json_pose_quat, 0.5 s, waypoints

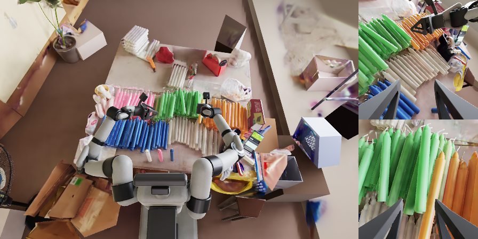R 602 -221 160, 63 19 -75, 7 -98 -19, 43. L 478 75 306, 27 -84 -47, -77 -48 42, 46. Camera -158 -49 1376, 48 -2 -88, 0 -100 2
{"right": {"position": [0.602, -0.221, 0.160], "rotation": [0.103, -0.936, 0.000, -0.338], "gripper": 0.043}, "left": {"position": [0.478, 0.075, 0.306], "rotation": [0.396, 0.795, -0.322, 0.328], "gripper": 0.046}}

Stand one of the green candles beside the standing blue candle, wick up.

{"right": {"position": [0.627, -0.223, 0.159], "rotation": [0.082, -0.944, 0.032, -0.317]}, "left": {"rotation": [0.397, 0.795, -0.321, 0.329], "gripper": 0.047}}
